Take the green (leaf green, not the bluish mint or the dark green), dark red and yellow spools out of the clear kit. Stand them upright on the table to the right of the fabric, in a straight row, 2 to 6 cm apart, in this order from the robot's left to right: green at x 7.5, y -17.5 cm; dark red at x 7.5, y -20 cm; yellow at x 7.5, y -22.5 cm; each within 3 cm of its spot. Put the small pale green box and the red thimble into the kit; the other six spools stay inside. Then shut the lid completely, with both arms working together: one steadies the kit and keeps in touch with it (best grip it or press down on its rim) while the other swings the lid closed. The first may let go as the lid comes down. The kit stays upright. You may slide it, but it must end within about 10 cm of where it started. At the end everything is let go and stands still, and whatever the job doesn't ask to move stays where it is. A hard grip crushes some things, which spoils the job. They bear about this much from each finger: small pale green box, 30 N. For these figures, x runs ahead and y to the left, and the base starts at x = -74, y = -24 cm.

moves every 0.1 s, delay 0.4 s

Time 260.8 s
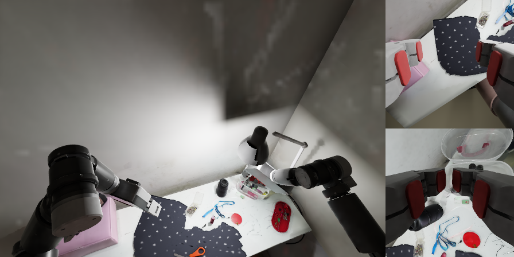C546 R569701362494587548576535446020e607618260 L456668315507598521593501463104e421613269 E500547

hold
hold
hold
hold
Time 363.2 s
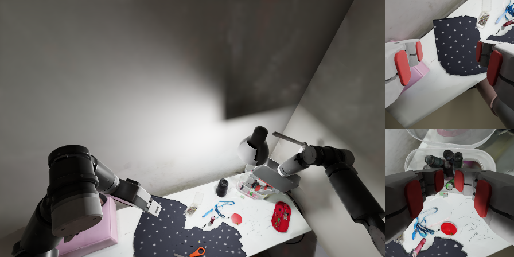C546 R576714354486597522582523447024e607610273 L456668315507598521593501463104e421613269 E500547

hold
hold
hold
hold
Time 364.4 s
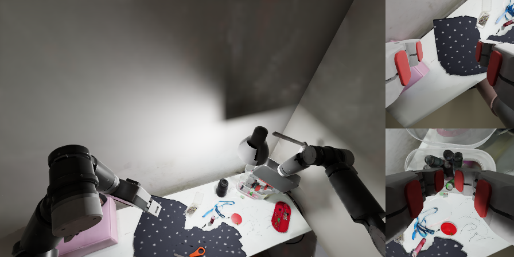C546 R576714354486597522582523447024e607610273 L456668315507598521593501463104e421613269 E500547

hold
hold
hold
hold
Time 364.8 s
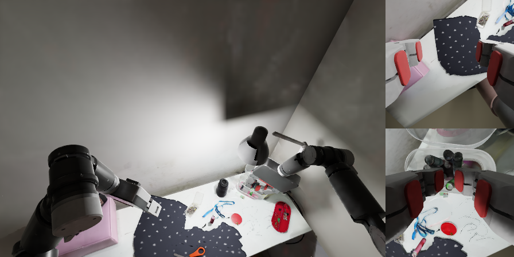C546 R576714354486597522582523447024e607610273 L456668315507598521593501463105e421613269 E500547

hold
hold
hold
hold
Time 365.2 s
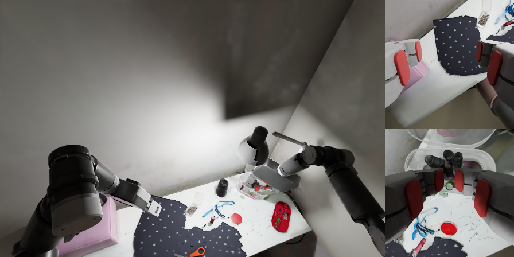C546 R576714354486597522582523447024e607610273 L456668315507598521593501463105e421613269 E500547

hold
hold
hold
hold
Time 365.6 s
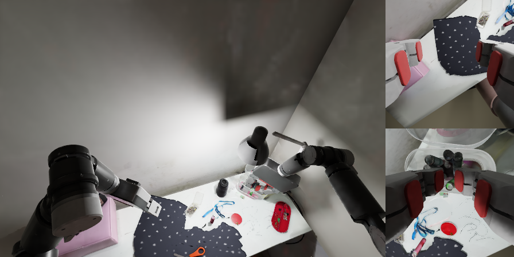C546 R576714354486597522582523447024e607610273 L456668315507598521593501463104e421613269 E500547

hold
hold
hold
hold
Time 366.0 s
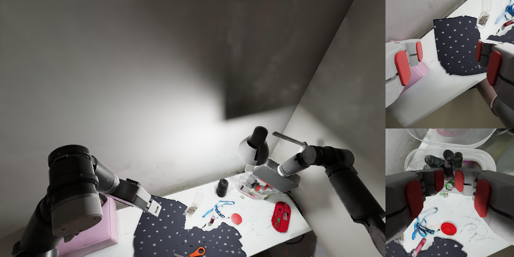C546 R576714354486597522582523447024e607610273 L456668315507598521593501463105e421613269 E500547

hold
hold
hold
hold
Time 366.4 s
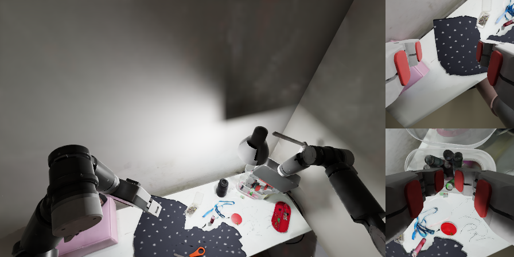C546 R576714354486597522582523447024e607610273 L456668315507598521593501463105e421613269 E500547

hold
hold
hold
hold
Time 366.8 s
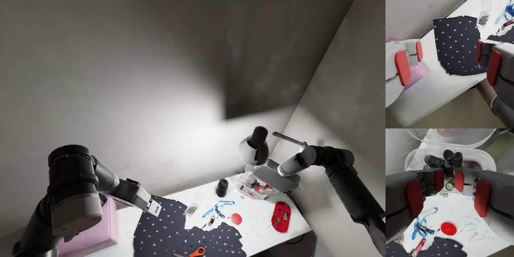C546 R576714354486597522582523447024e607610273 L456668315507598521593501463104e421613269 E500547

hold
R500500499
R500500498
R501500498
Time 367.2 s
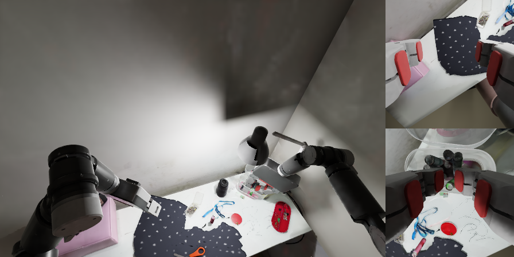C546 R576714354486597522582523447024e607610273 L456668315507598521593501463105e421613269 E500547

hold
hold
hold
hold
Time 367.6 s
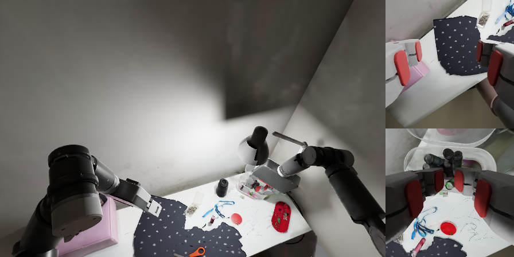C546 R576715354486597522582523448024e607611273 L456668315507598521593501463105e421613269 E500547

hold
hold
hold
hold
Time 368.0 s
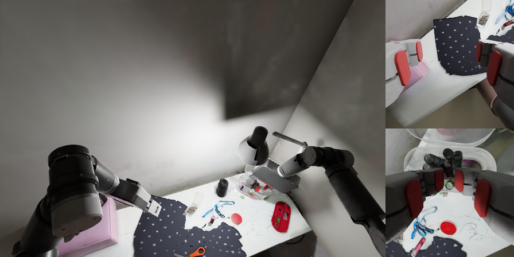C546 R576715354486597522582523448024e607611273 L456668315507598521593501463104e421613269 E500547

hold
hold
hold
hold
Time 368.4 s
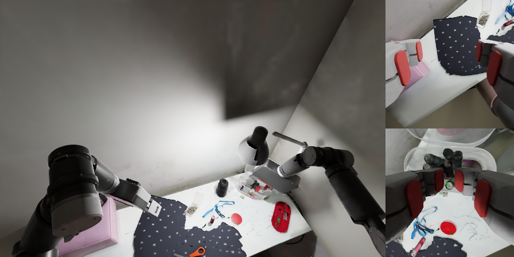C546 R576715354486597522582523448024e607611272 L456668315507598521593501463105e421613269 E500547

hold
hold
hold
hold
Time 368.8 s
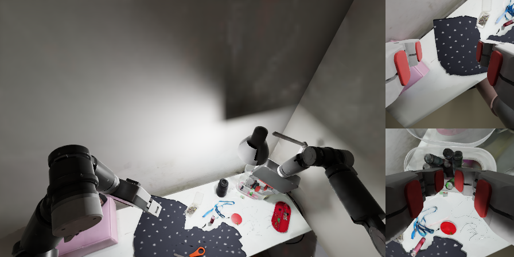C546 R576715354486597522582523448024e607611272 L456668315507598521593501463105e421613269 E500547

hold
hold
hold
hold
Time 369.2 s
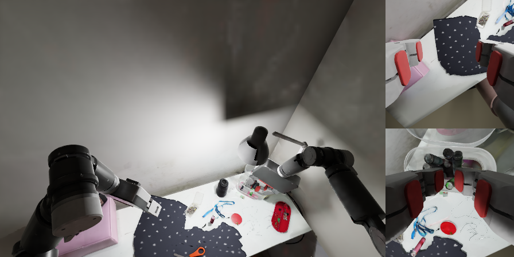C546 R576715354486597522582523448024e607611272 L456668315507598521593501463104e421613269 E500547

hold
hold
hold
hold
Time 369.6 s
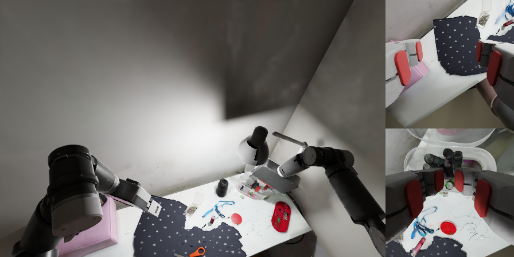C546 R576715354486597522582523448024e607611272 L456668315507598521593501463105e421613269 E500547

hold
hold
hold
hold
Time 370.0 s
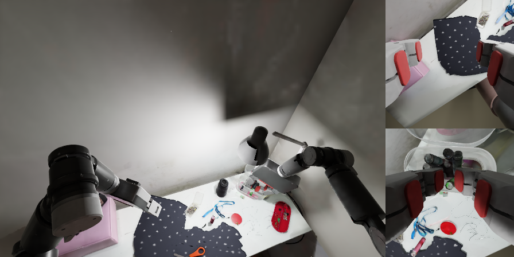C546 R576715354486597522582523448024e607611272 L456668315507598521593501463105e421613269 E500547

hold
R500500500500500500495
R500500500500500500495
hold
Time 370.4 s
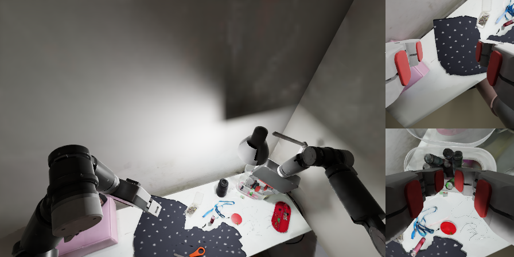C546 R576715354486597522582523448024e607611272 L456668315507598521593501463104e421613269 E500547

hold
hold
hold
hold
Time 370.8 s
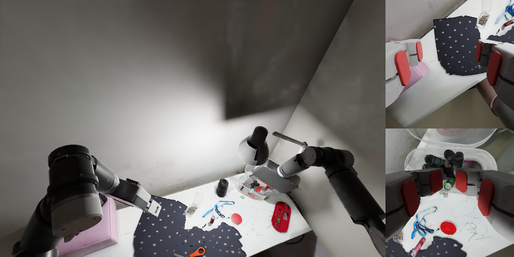C546 R576715353486597522582523448019e607611272 L456668315507598521593501463105e421613269 E500547

hold
hold
hold
hold
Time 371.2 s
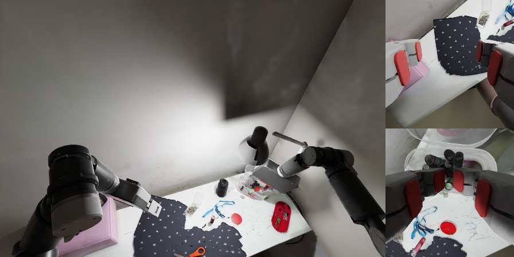C546 R576715353486597522582523448019e607611272 L456668315507598521593501463105e421613269 E500547

hold
hold
hold
hold
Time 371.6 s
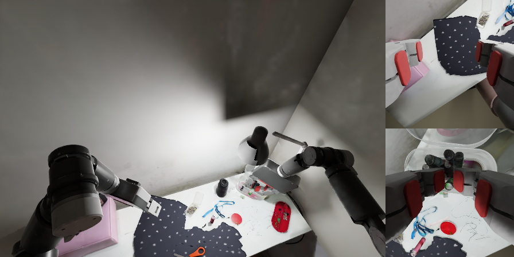C546 R576715353486597522582523448019e607611272 L456668315507598521593501463104e421613269 E500547

hold
hold
hold
hold
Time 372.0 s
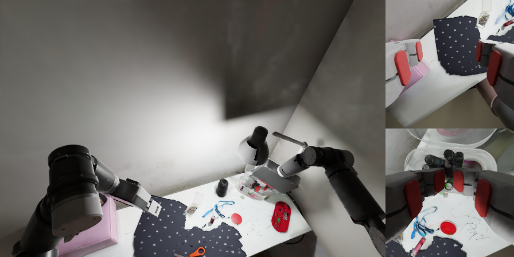C546 R576715353486597522582523448019e607611272 L456668315507598521593501463105e421613269 E500547

hold
hold
hold
hold
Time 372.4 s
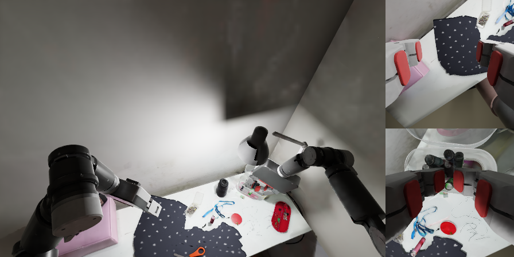C546 R576715353486597522582523448019e607611272 L456668315507598521593501463105e421613269 E500547

hold
hold
hold
hold
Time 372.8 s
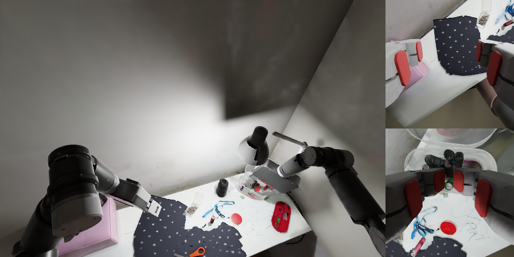C546 R576715353486597522582523448019e607611272 L456668315507598521593501463104e421613269 E500547

hold
hold
hold
hold
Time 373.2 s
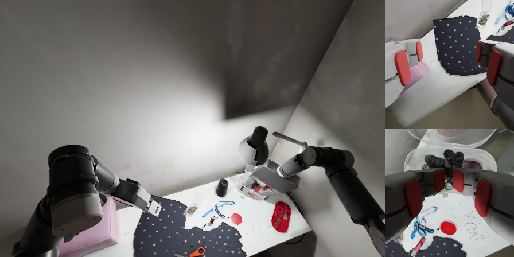C546 R576715353486597522582523448019e607611272 L456668315507598521593501463105e421613269 E500547

hold
hold
hold
hold
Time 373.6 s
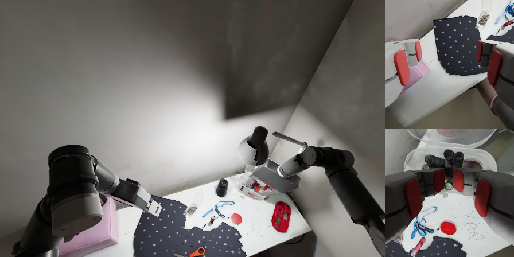C546 R576715353486597522582523448019e607611272 L456668315507598521593501463105e421613269 E500547

hold
hold
hold
hold
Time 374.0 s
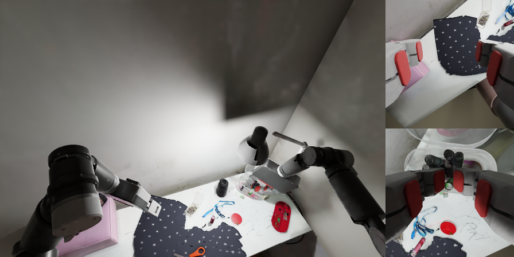C546 R576715353486597522582523448019e607611272 L456668315507598521593501463104e421613269 E500547

hold
hold
hold
hold
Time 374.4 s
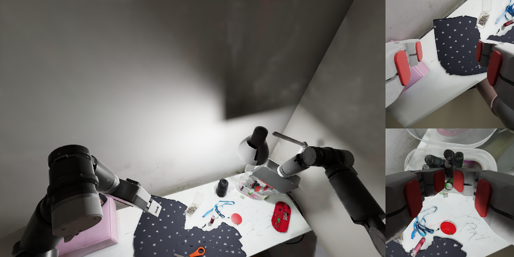C546 R576715353486597522582523448019e607611272 L456668315507598521593501463106e421613269 E500547

hold
hold
hold
hold
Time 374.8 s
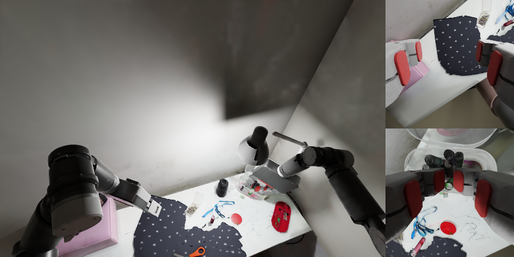C546 R576715353486597522582523448019e607611272 L456668315507598521593501463105e421613269 E500547

hold
hold
hold
hold
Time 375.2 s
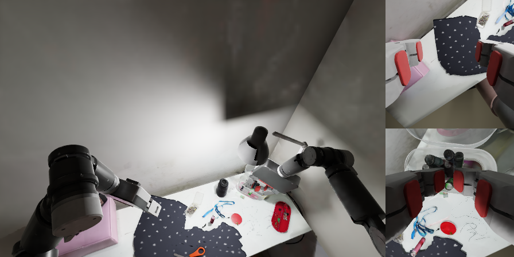C546 R576715353486597522582523448019e607611272 L456668315507598521593501463105e421613269 E500547

hold
hold
hold
hold
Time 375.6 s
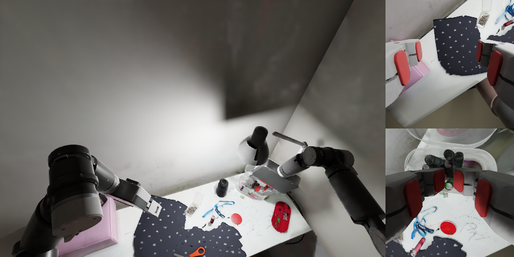C546 R576715353486597522582523448019e607611272 L456668315507598521593501463106e421613269 E500547

hold
hold
hold
hold
